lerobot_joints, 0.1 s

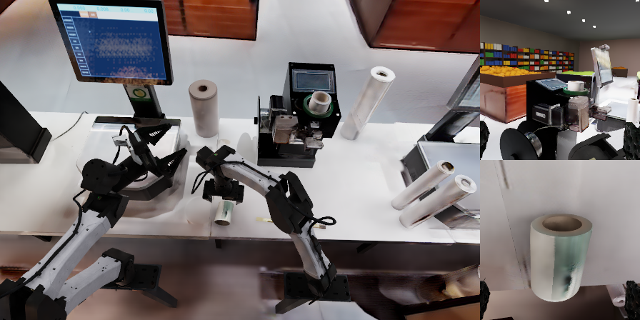R joints 50 126 106 -72 -3 52, 262 12 104, -7 -1 -100, -5 -100 1, 93. L joints -16 51 39 34 36 -14, 263 131 454, 55 -78 30, -82 -58 1, 94. Camera -153 -41 1000, 55 0 -83, 5 -100 3
{"right_j1.pos": 49.5, "right_j2.pos": 126.5, "right_j3.pos": 106.4, "right_j4.pos": -72.5, "right_j5.pos": -2.8, "right_j6.pos": 51.5, "right_grip.pos": 99, "left_j1.pos": -15.8, "left_j2.pos": 51.3, "left_j3.pos": 38.8, "left_j4.pos": 34.4, "left_j5.pos": 36.4, "left_j6.pos": -13.6, "left_grip.pos": 100}

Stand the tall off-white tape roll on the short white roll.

{"right_j1.pos": 49.5, "right_j2.pos": 126.3, "right_j3.pos": 105.8, "right_j4.pos": -72.2, "right_j5.pos": -2.7, "right_j6.pos": 51.6, "right_grip.pos": 100, "left_j1.pos": -15.8, "left_j2.pos": 51.3, "left_j3.pos": 38.8, "left_j4.pos": 34.4, "left_j5.pos": 36.4, "left_j6.pos": -13.6, "left_grip.pos": 100}
